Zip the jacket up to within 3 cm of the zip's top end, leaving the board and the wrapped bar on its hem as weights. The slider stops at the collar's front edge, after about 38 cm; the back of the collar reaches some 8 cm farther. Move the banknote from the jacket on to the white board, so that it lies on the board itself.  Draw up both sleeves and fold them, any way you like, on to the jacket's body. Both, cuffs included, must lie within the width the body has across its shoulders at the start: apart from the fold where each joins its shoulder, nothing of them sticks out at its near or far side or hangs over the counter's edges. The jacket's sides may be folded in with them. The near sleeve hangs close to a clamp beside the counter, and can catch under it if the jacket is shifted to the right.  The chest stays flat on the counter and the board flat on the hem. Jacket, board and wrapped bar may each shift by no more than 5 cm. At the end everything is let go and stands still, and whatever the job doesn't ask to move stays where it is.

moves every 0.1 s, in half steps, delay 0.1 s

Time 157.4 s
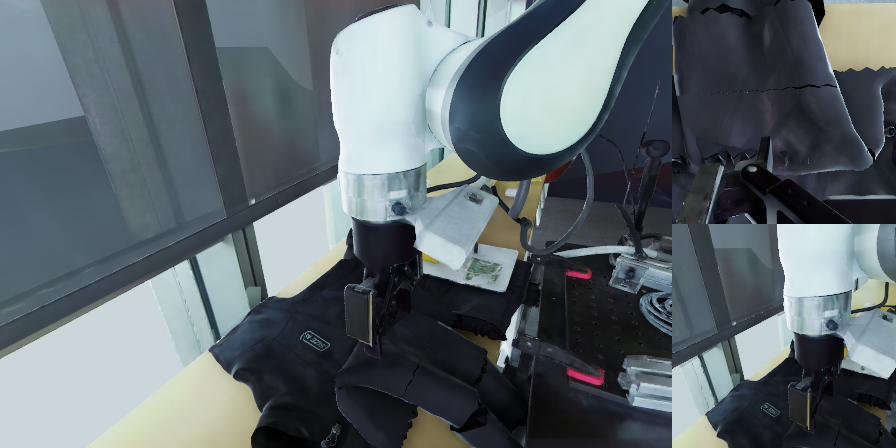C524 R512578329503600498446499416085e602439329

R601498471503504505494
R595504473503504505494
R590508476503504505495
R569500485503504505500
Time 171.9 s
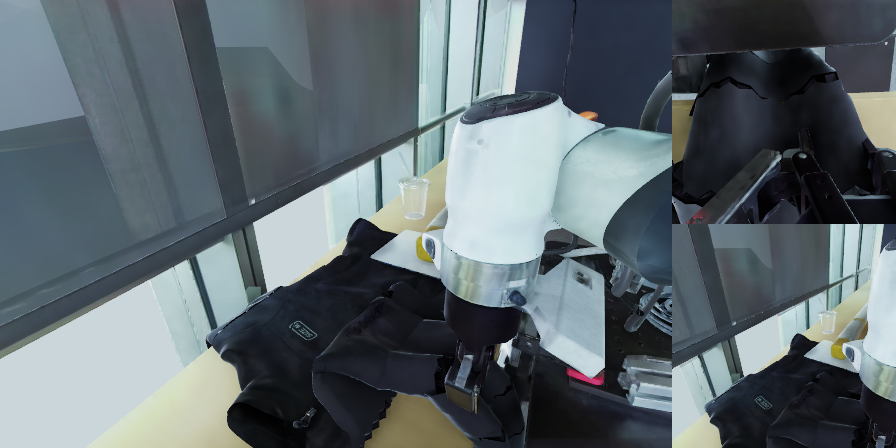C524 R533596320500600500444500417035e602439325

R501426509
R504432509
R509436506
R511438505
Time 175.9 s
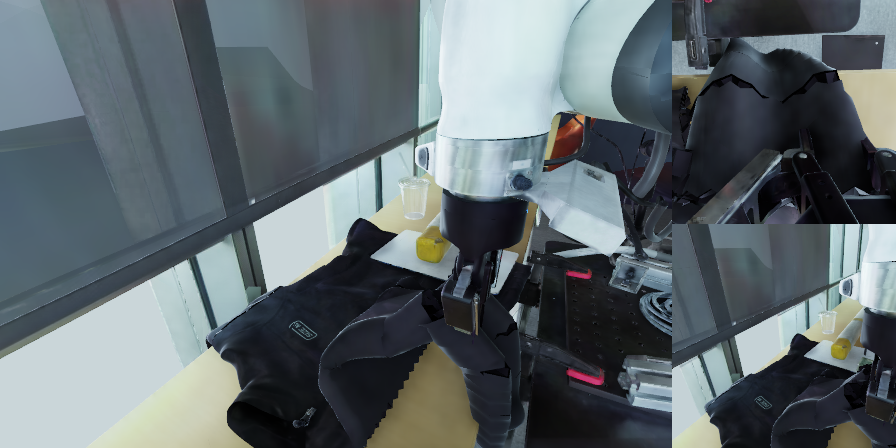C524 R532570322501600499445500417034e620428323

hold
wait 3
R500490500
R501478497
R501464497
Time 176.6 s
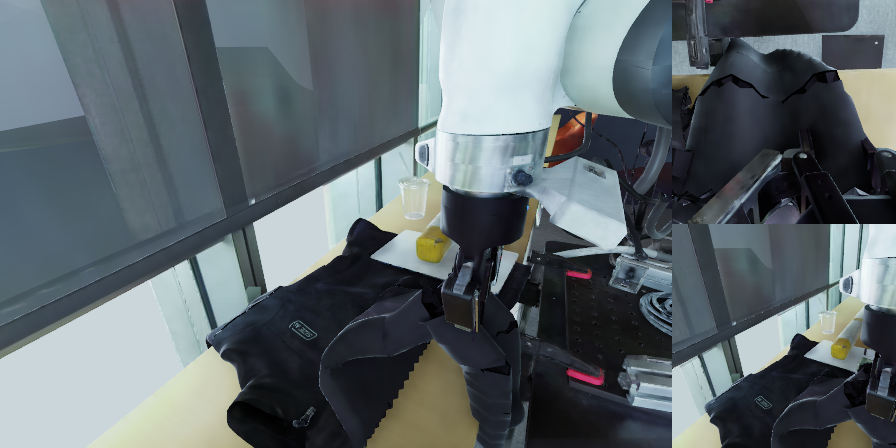C524 R532569322501600499444500417034e622428323

R502456496
R503452498
R503452498
R504452499
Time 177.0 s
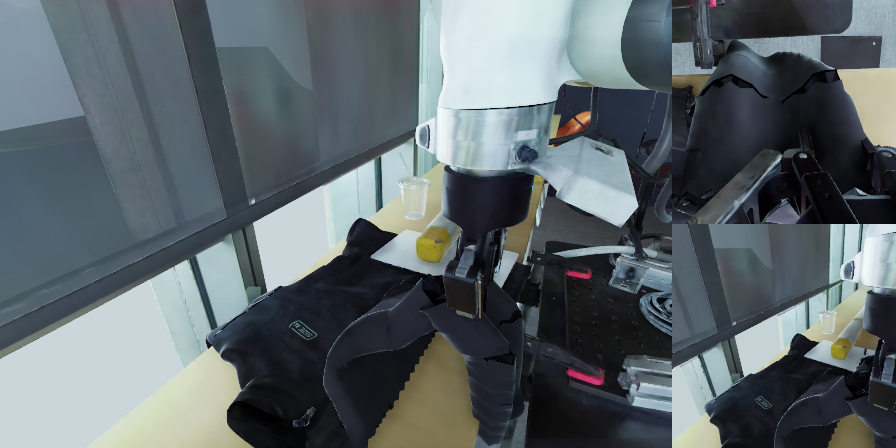C524 R532564321501600499444500417034e625426322

R503454498
R502466499
R502480499
R500490500
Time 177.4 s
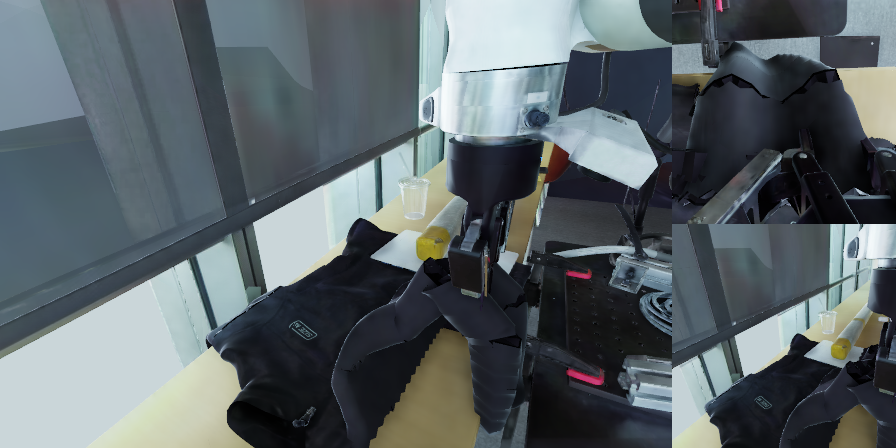C524 R533558321501600499444500417034e629425321

hold
hold
R502490499
R503478498
R505468497
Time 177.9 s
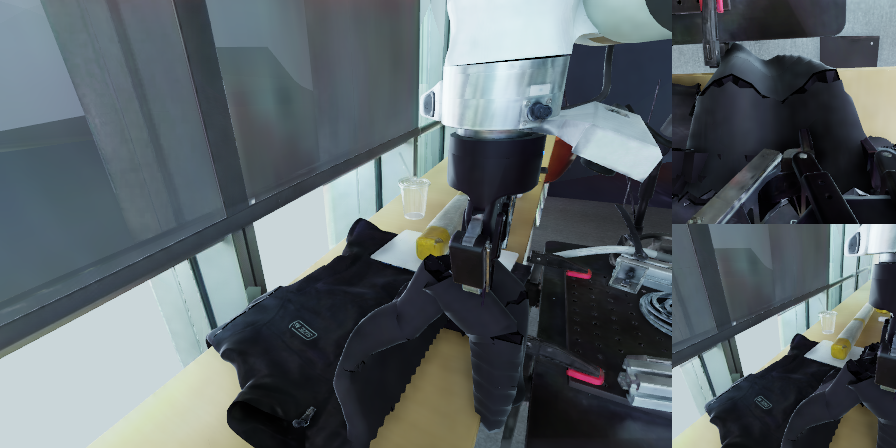C524 R533557321501600499444500417034e631425320

R507460496
R507458496
R507458496
R506460494
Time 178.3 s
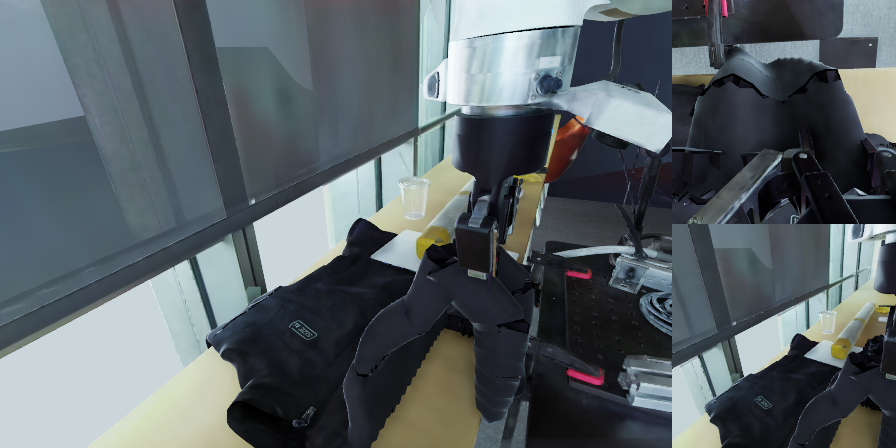C524 R534552320501600499444500417034e635424319

R507460493
R504470495
R501480494
R499490496
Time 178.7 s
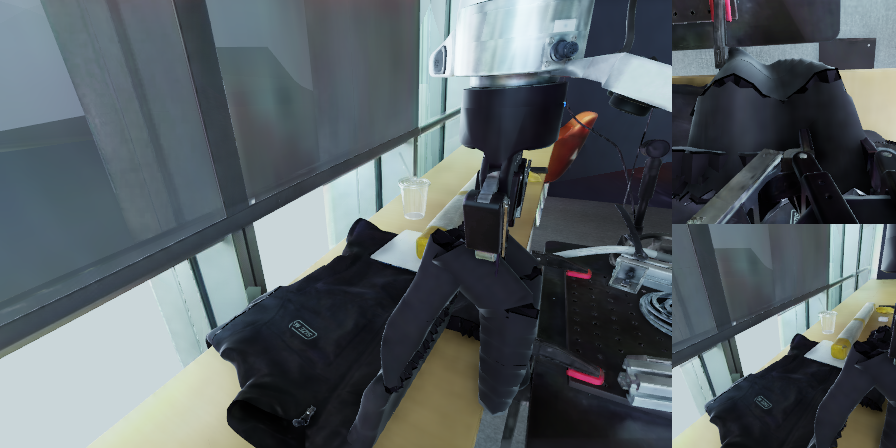C524 R535548320501600499444500417034e638423319

R498494497
R499494498
R498494497
R498494497
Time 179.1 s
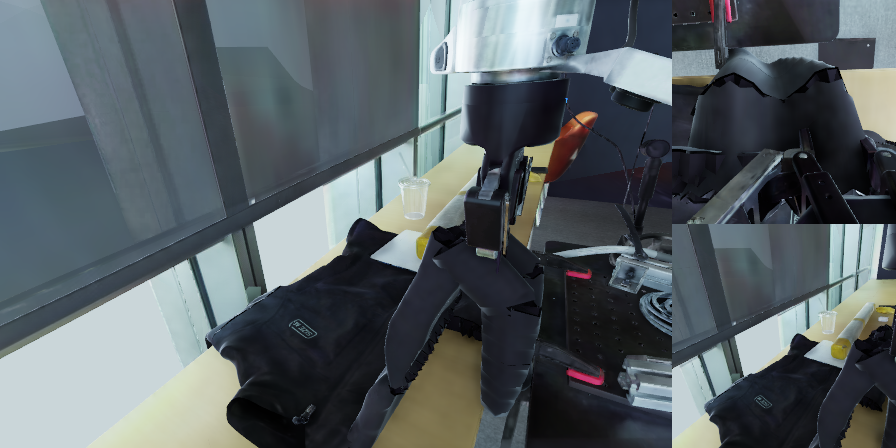C524 R535547320501600499444500417034e638423318

R499494498
R499496498
hold
hold
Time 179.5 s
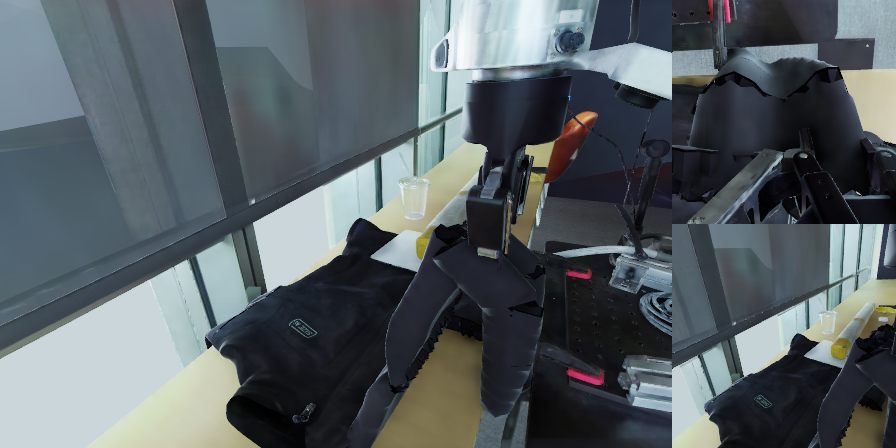C524 R535547319501600499444500417034e639423318

hold
hold
hold
hold
hold
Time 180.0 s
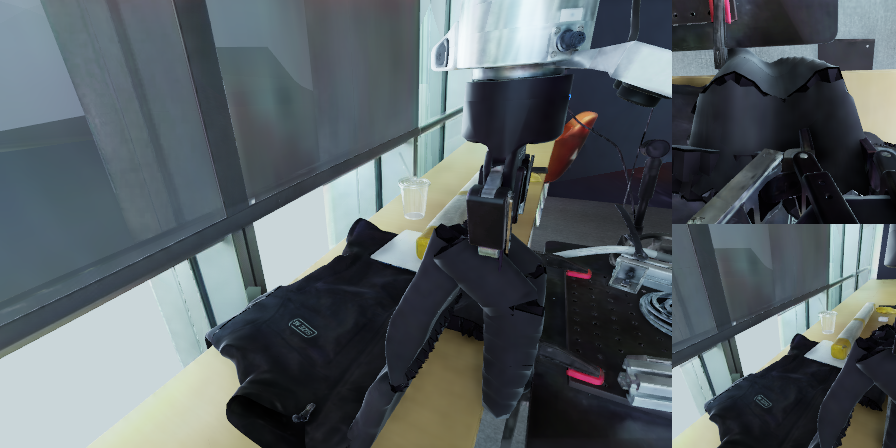C524 R535547319501600499444500417033e639423318

R498514504
R497530502
R497530502
R497542502
R495550503
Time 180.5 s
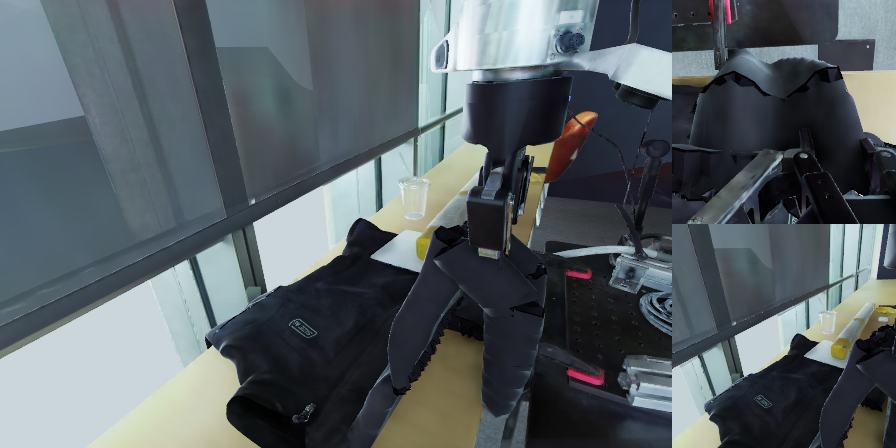C524 R535547319501600499445500417033e638423319

R496554505
R496548505
R496546505
R496542505
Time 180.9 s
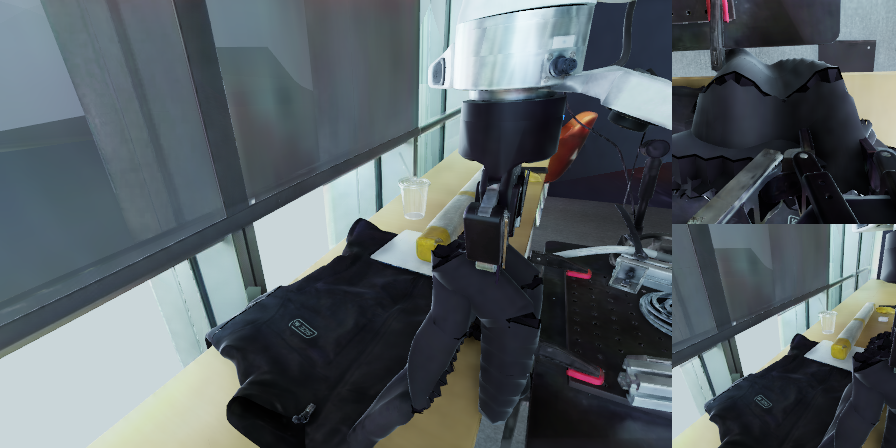C524 R535551319502600499445500417033e636423319

R498542504
R498544504
R499546506
R501540504
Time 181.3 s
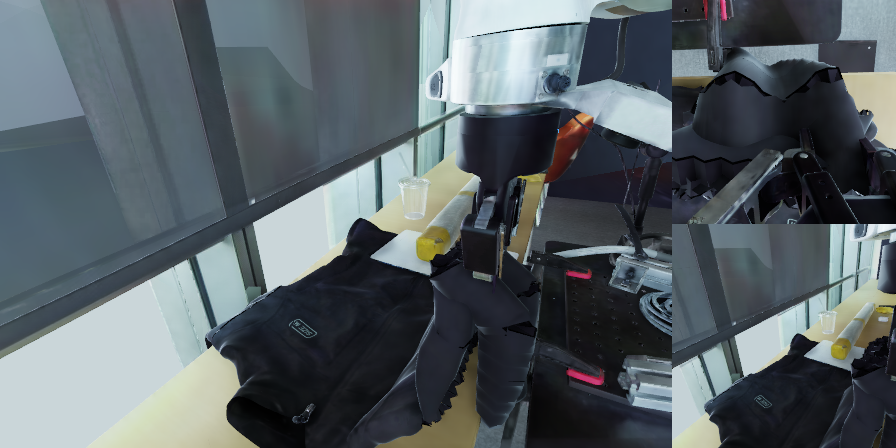C524 R534554319501600499445500416033e634424320

R501534504
R501528504
R501524504
R501524504
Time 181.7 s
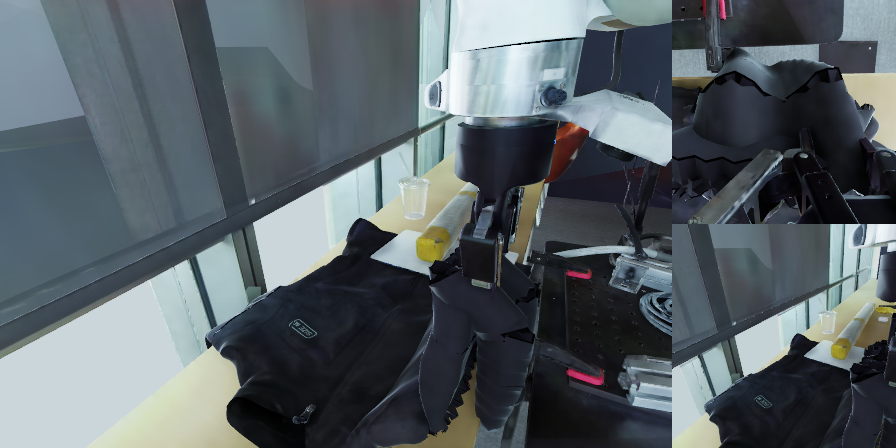C524 R534555319501600499445500416033e632424320

R502522503
R501516502
R500508500
hold
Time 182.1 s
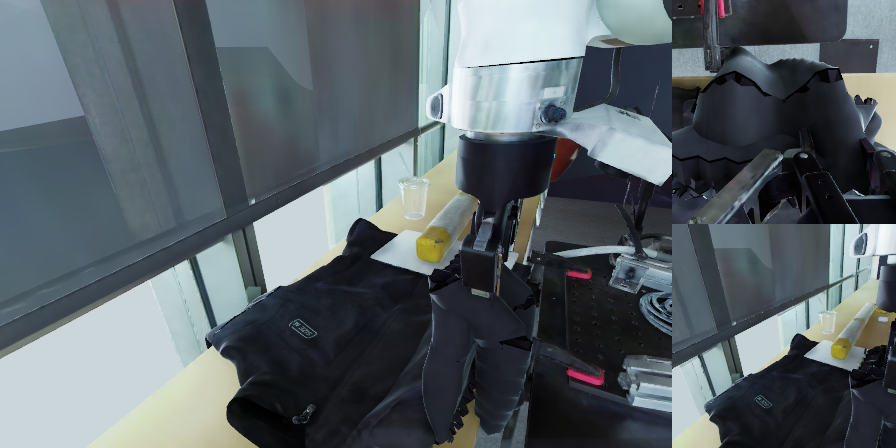C524 R534558320501600499445500416033e631424320

hold
R498496501
R500496500
R500496500
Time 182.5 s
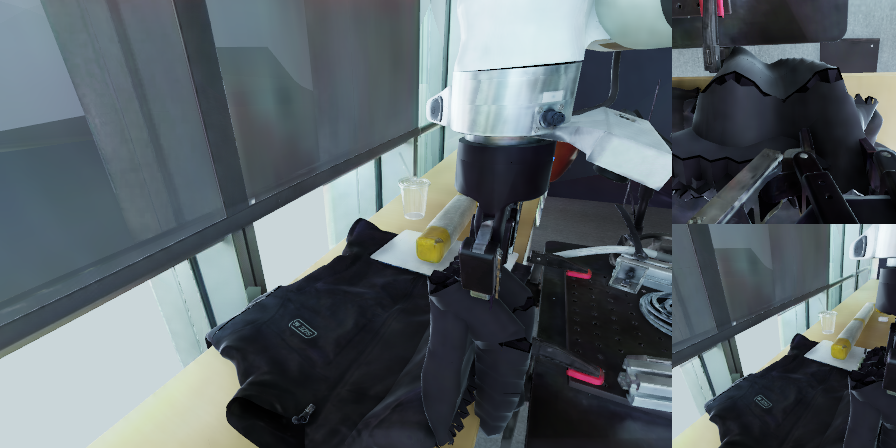C524 R534559320501600499445500417033e631425320

R500496500
R500496500
R500496500
R500496500
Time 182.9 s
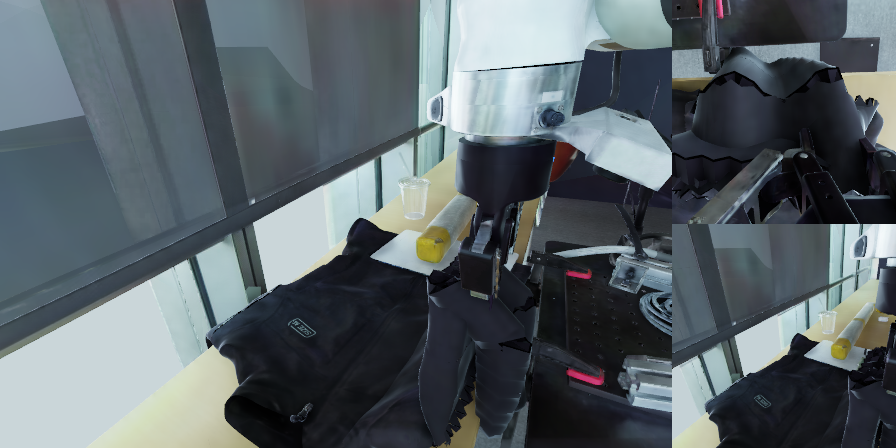C524 R534559320501600499444500417033e631425320

R500496500
R500496500
hold
hold
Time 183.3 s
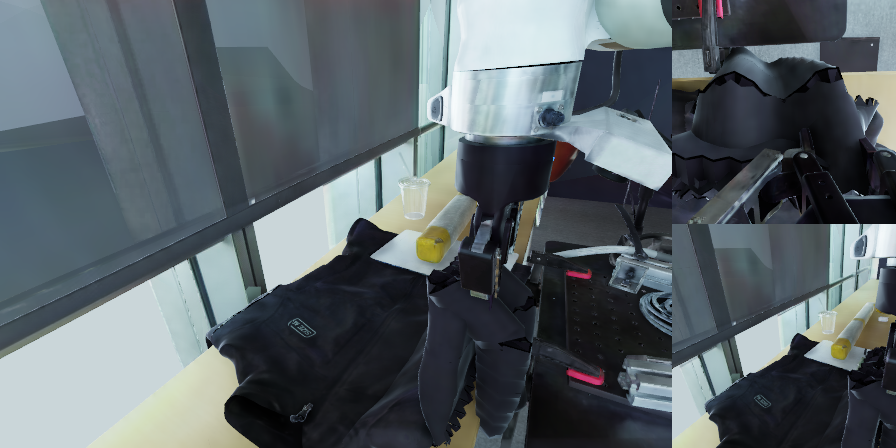C524 R534558320501600499444500417033e631425320

hold
hold
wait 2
R493514504496500493490
R487528509491500487490
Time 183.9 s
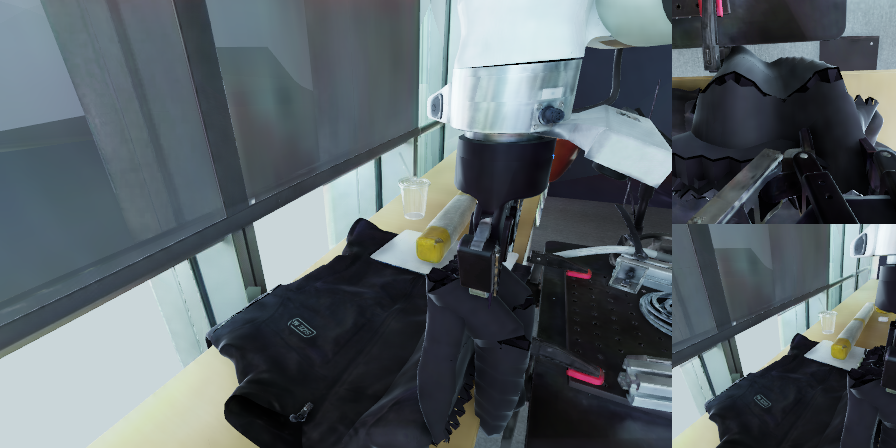C524 R534558320500600499444500417033e631425320

R479542512487500480490
R470554513482498476490
R462560515480498473490
R456562517476498471490
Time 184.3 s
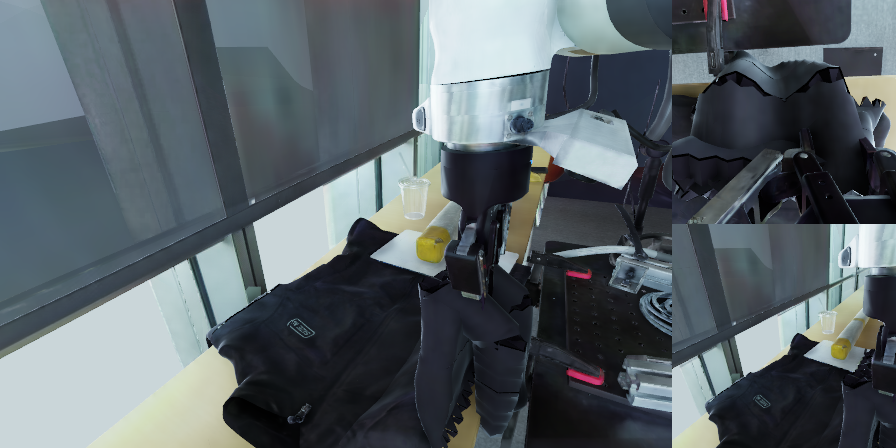C524 R533562322509599495443501418033e624427323

R451558520475498469490
R448552523472498466490
R445550522471498464490
R443548523470498465490
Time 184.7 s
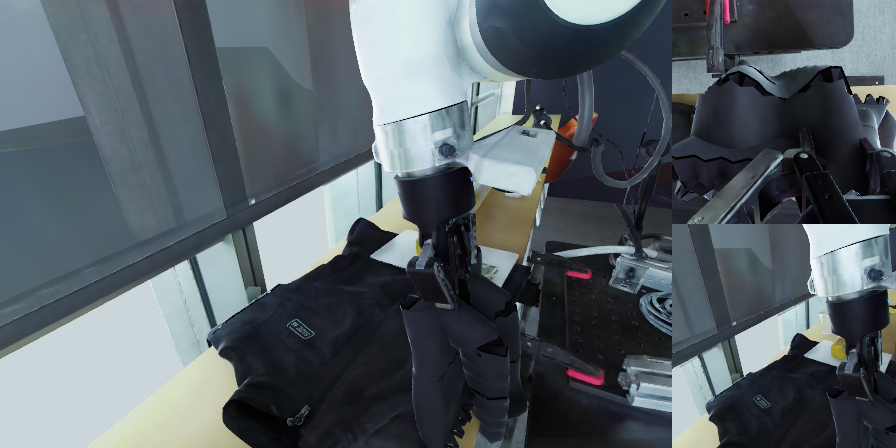C524 R528566326524596486444502417033e611433328

R454542514476498475490
R456544513477498477490
R462542508478498478490
R467538508481498479490
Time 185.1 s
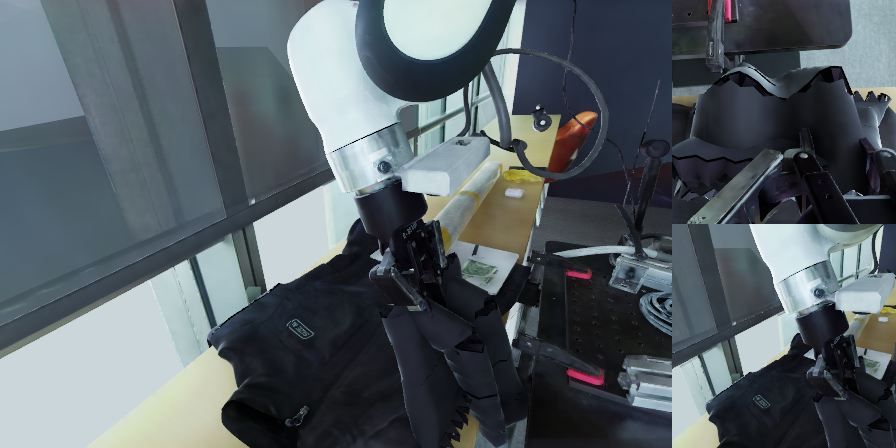C524 R524569329534591479444502417033e601441333

R470534505483498485490
R474532505484498487490
R479530504485498488490
R479530504485498488490
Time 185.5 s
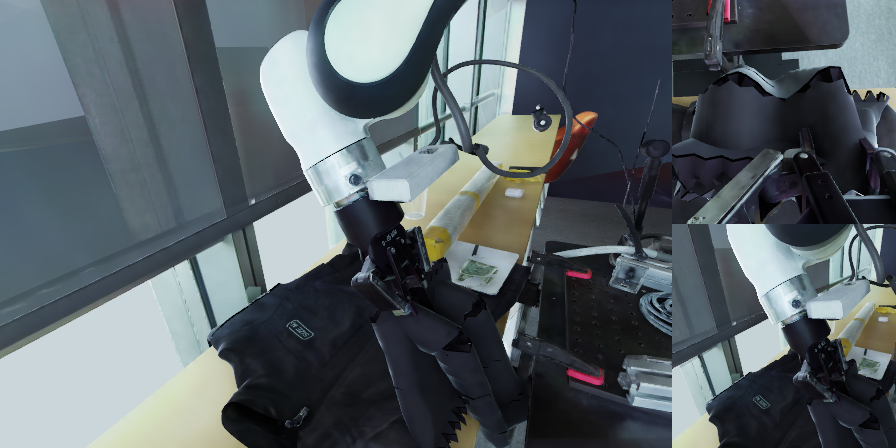C524 R521572330541587474444502418033e594448336

R479530504485498488490
R480532506485498488490
R482532505486498490490
R485530503487498492490
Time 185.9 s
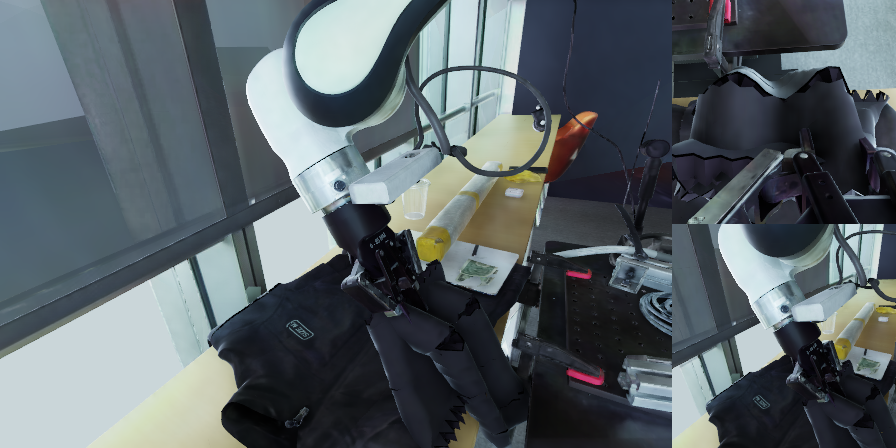C524 R519573331545584471443502418033e590452338

R488526501491498494490
R493522497492498496490
R495520496493498497490
R497518495493498497490
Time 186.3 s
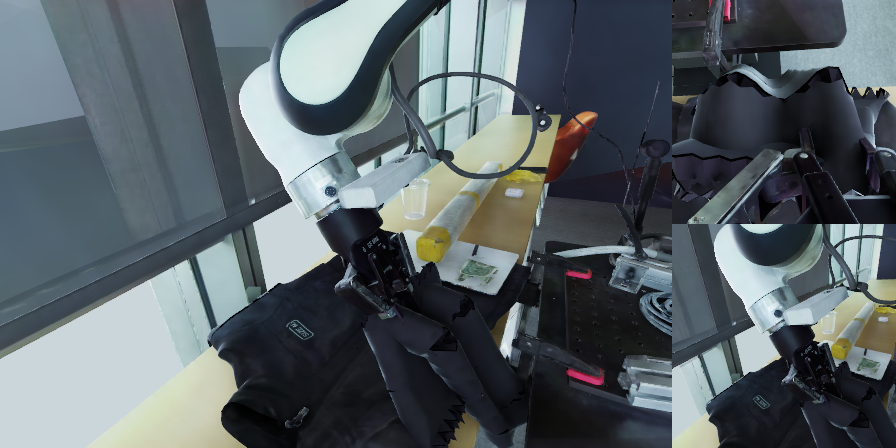C524 R518574332547583470443502418033e588456339

R498518497493498497490
R498518497494498499490
R498516497
R498510497
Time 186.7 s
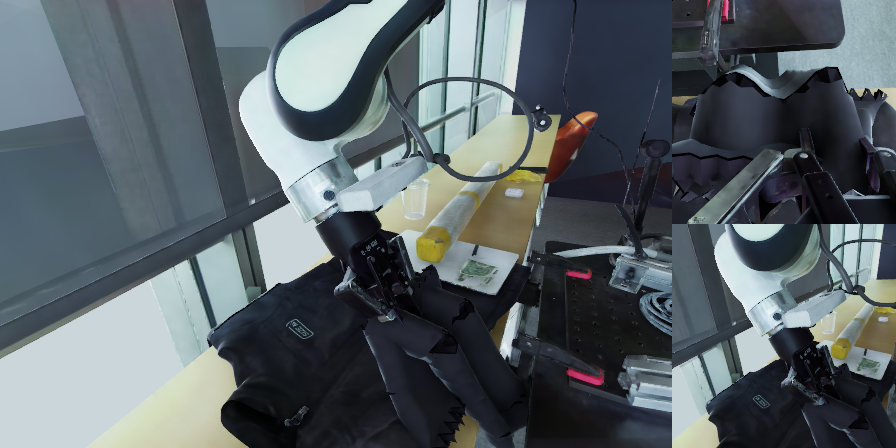C524 R517576332548582467443500418033e587458339

hold
hold
R501494502
R502494503
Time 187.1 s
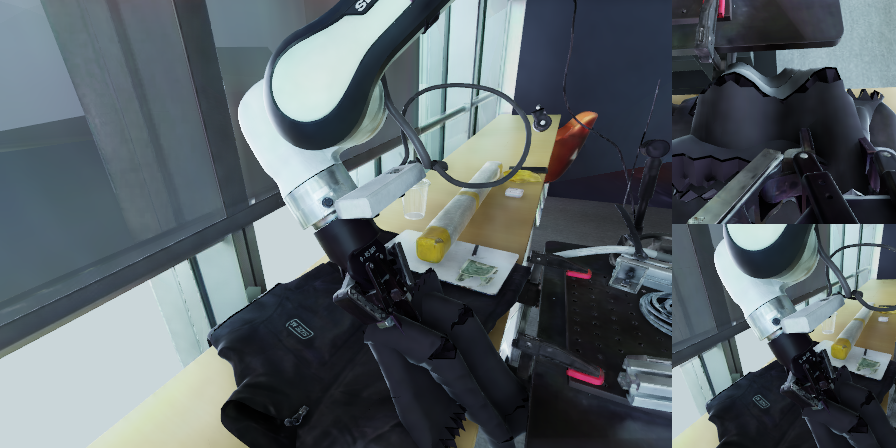C524 R517577331548581467444500417033e586459339

R504496502
R504496502
R504496502
R504496502
R504496502
R504496502
R499504503499500498490
R498514504
R498514504
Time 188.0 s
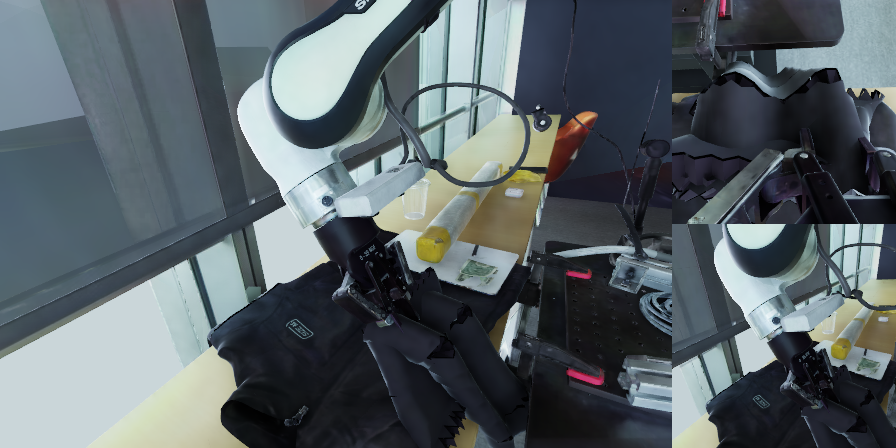C524 R517576331548581467444500417033e586459339

R493520504498500497490
R491526504
R488530503
R485534503498500497490
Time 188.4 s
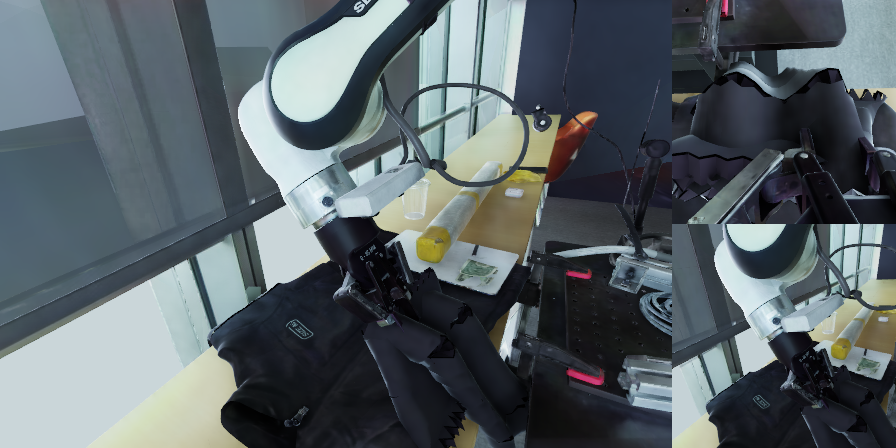C524 R517577332548581467444500417033e585459339

R483536504
R483536504497500495490
R483530504
R486526504
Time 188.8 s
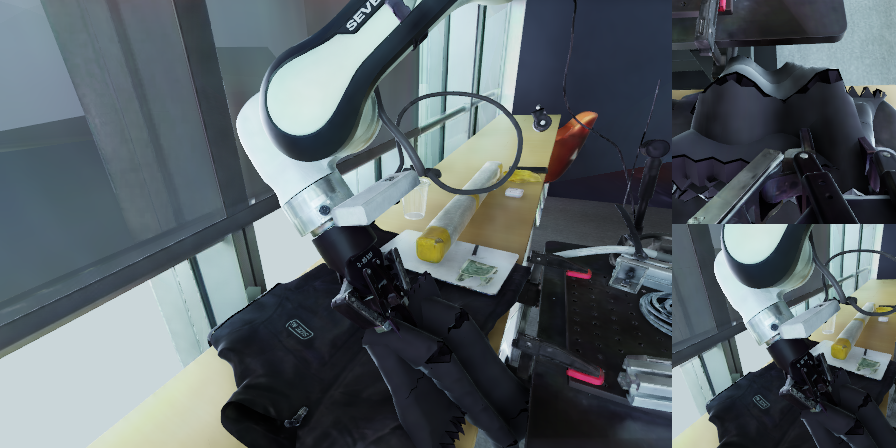C524 R516580332550580466444499417033e584462340

R488520503
R489516502
R491514501
R491514501
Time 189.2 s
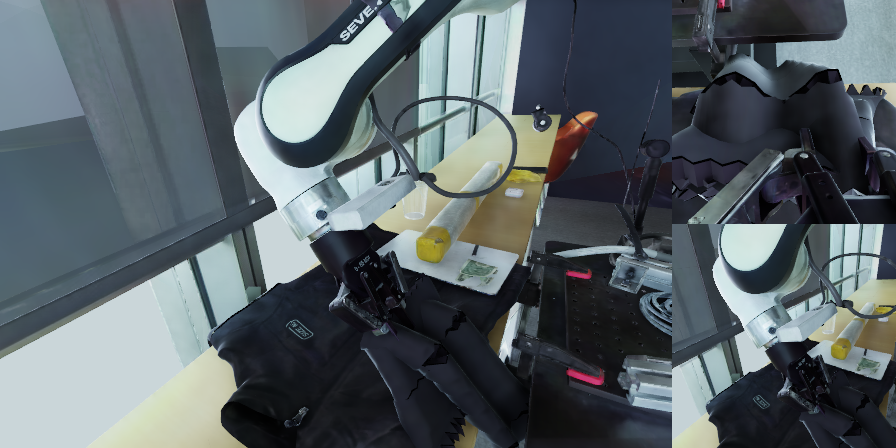C524 R516581332550580466445499417033e583464340

R494514502
R496512501
R497508499
hold
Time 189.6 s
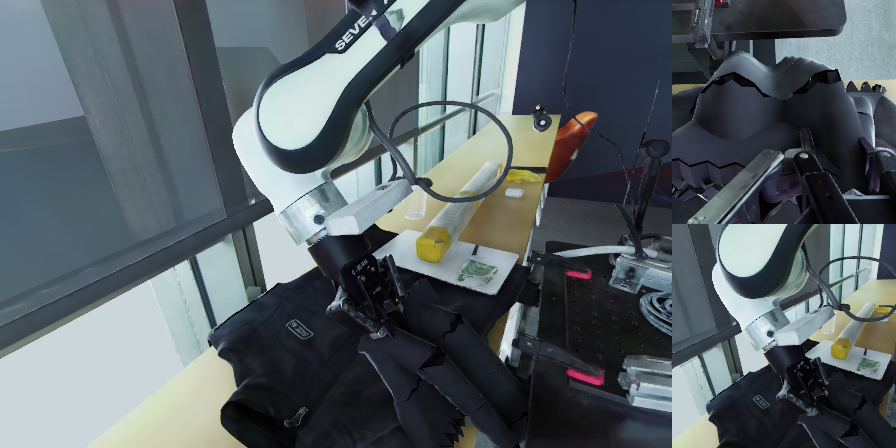C524 R515583332550579465444499417033e582466340

hold
hold
hold
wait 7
R501498502502502499522
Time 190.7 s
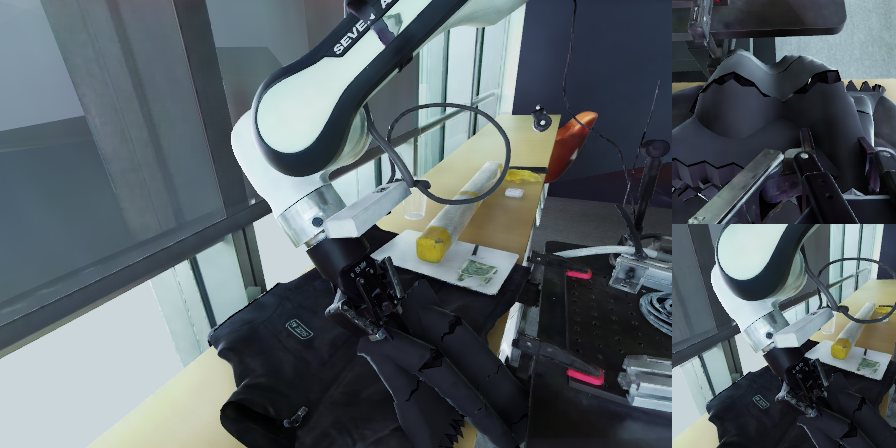C524 R515583332551579466445499417033e581466340

R501498502502502499522
R501498502502502499523
R503498501500500500516
R503500501500500500506
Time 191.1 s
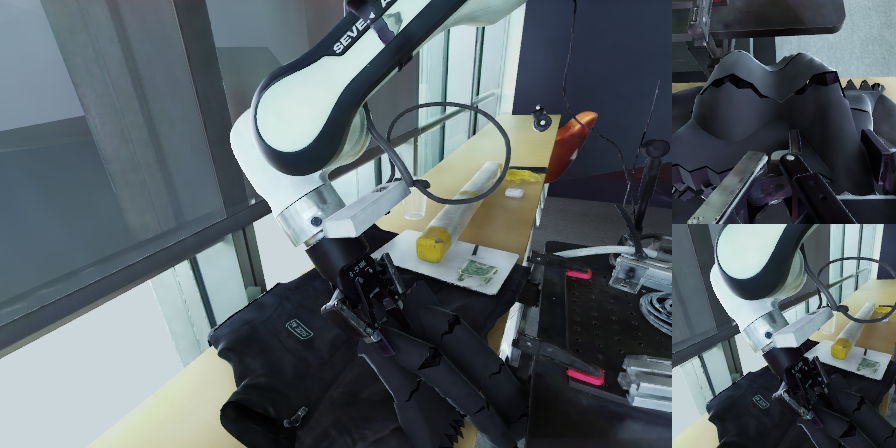C524 R514583332550579466444500417052e581466340

R506500501
R506500501
R504500499
R504500499
R504500499
R504500499
R504500499
R494482506
R483464514
R471446522
R462436525
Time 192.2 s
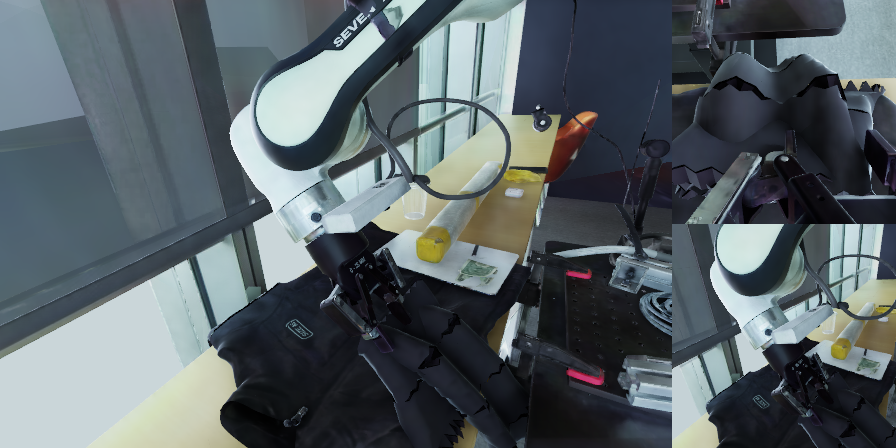C524 R514580333551579466444500417055e582466340

R456434527
R453438527
R462460518
R471482510
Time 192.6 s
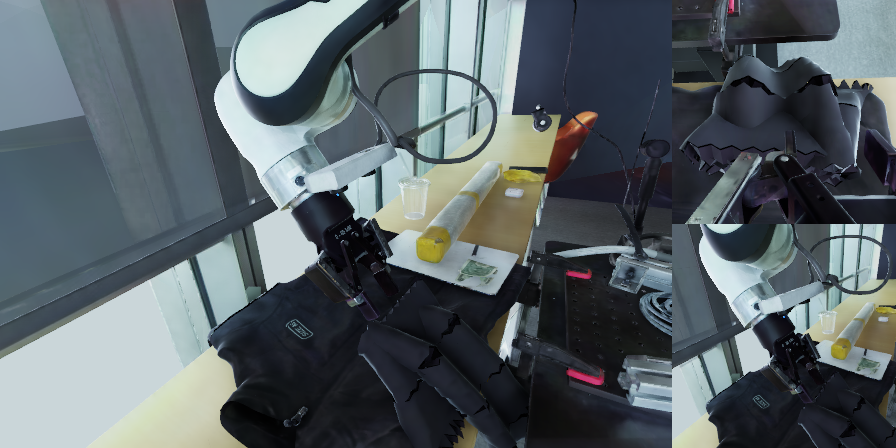C524 R509568337550580466444500417055e582465341

R479502504
R484514501
R484516501
R484514501
